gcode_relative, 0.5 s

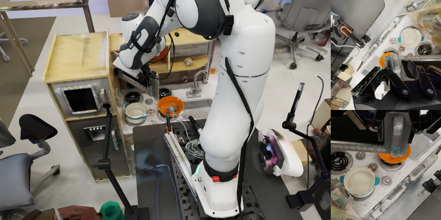R 443 240 439, 9 -11 -99, 71 71 -1, 45. Camera -404 236 1169, 67 -7 -74, -10 -99 0

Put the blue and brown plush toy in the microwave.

G91 G1 X-0.2 Y0.0 Z0.3 A0.0 B0.0 C0.0 S45.5
